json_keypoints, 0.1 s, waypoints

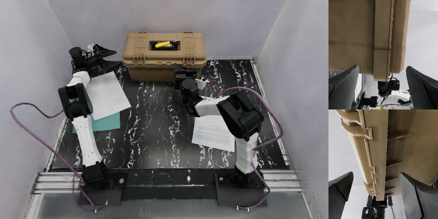R 501 -33 174, 100 5 -4, -4 0 -100, 71. L 606 297 174, 55 -84 -3, 3 -1 100, 70. Camera -121 24 846, 51 1 -86, -1 -100 -2
{"right": {"points": [381.6, -39.3, 179.1, 503.2, -32.8, 219.2, 499.3, -33.2, 128.5]}, "left": {"points": [540.2, 397.2, 177.2, 607.3, 296.3, 218.9, 604.4, 297.5, 128.7]}}

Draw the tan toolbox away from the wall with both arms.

{"right": {"points": [409.7, -43.1, 176.7, 532.1, -35.5, 214.6, 526.4, -37.2, 123.6]}, "left": {"points": [555.4, 367.7, 174.7, 622.9, 266.4, 215.6, 619.4, 268.5, 124.3]}}
